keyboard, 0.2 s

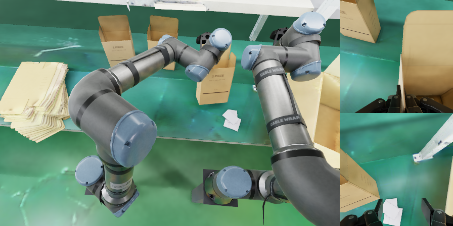R 443 642 568, 6 96 26, 97 0 -25, 66. L 175 714 647, -4 91 41, 99 -1 12, 3. Camera 955, 2 88 47, 100 -2 0

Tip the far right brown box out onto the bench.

L> a10 f13 s21 k12 q5 l3 x3
